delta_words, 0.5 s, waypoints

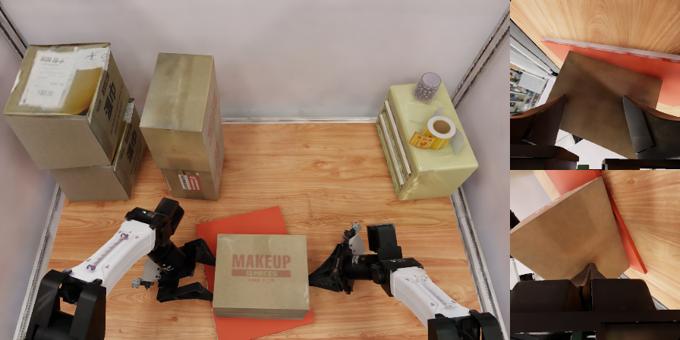R 125 943 238, -82 55 16, 44 79 -43, 0. L -113 944 236, 45 84 -32, 2 35 94, 87. Camera 1027, -1 87 49, 100 1 0

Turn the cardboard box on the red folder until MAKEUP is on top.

R right 11 down 3 near 4 ccw 1 L left 11 down 4 near 3 cw 1 open 1
